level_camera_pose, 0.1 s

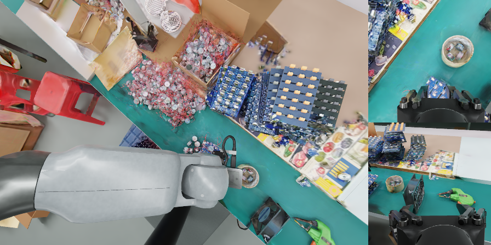R 160 508 -486, 32 59 74, 91 2 -40, 89. L 16 606 -89, 20 98 -2, -7 0 -100, 36. Camera 719, -21 97 9, 98 21 0
R540627129532559574591502460089 L504652228520598498493500400036

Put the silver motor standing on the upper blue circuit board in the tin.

L498652232520598502509500400037
